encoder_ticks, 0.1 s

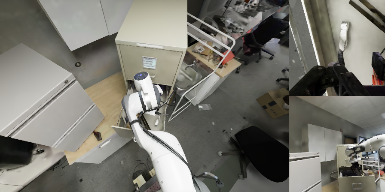R joints -13 11 -8 -89 -9 93 36, 537 -242 404, -18 -13 -97, 80 55 -22, 44. Camera 284 -8 1178, 42 -28 -86, -55 -83 0
1903,2171,1961,1036,1940,3101,2460,44

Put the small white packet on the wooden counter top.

1907,2199,1957,1003,1905,3136,2506,44
